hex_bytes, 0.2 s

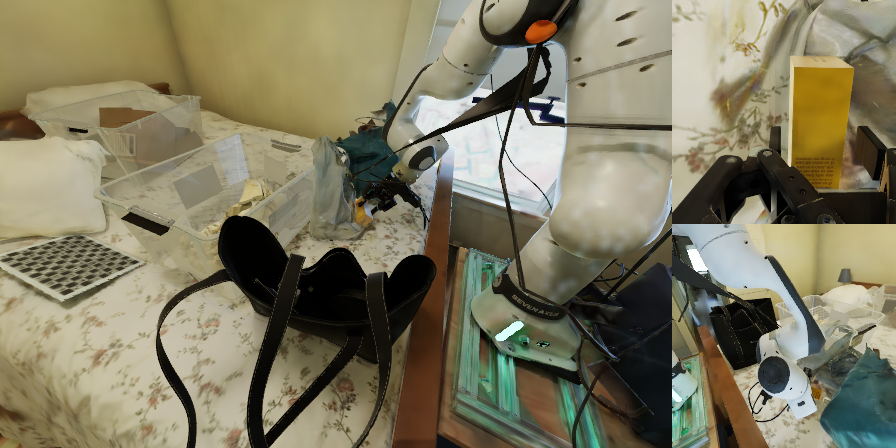R 149 531 770, -59 81 -2, -81 -59 -4, 58. Camera 603, 4 62 78, 100 -6 0

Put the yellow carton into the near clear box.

8057FB7F580080381C636
